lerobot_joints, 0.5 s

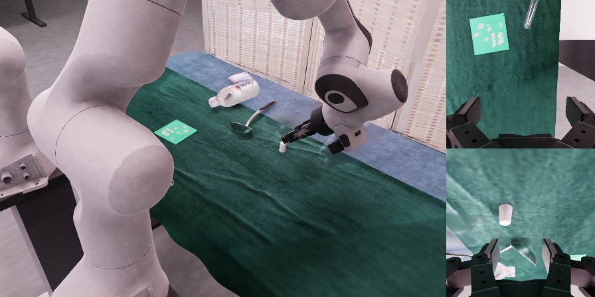R joints 2 29 -10 -118 62 119 -7, 556 -172 87, 0 72 -69, -100 0 0, 44. L joints -1 -41 0 -154 -1 113 45, 325 245 311, -2 -1 -100, -100 0 2, 85. Camera -159 -675 639, 55 60 -57, 74 -68 0
{"right_j1.pos": 2.3, "right_j2.pos": 29.4, "right_j3.pos": -9.9, "right_j4.pos": -117.7, "right_j5.pos": 61.8, "right_j6.pos": 119.0, "right_j7.pos": -6.8, "right_grip.pos": 52, "left_j1.pos": -0.7, "left_j2.pos": -40.5, "left_j3.pos": 0.2, "left_j4.pos": -154.3, "left_j5.pos": -0.7, "left_j6.pos": 112.6, "left_j7.pos": 44.9, "left_grip.pos": 100}

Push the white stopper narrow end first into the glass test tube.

{"right_j1.pos": 0.0, "right_j2.pos": 35.2, "right_j3.pos": -8.2, "right_j4.pos": -112.1, "right_j5.pos": 64.4, "right_j6.pos": 115.9, "right_j7.pos": -8.6, "right_grip.pos": 52, "left_j1.pos": -0.7, "left_j2.pos": -40.5, "left_j3.pos": 0.2, "left_j4.pos": -154.3, "left_j5.pos": -0.7, "left_j6.pos": 112.6, "left_j7.pos": 44.9, "left_grip.pos": 100}
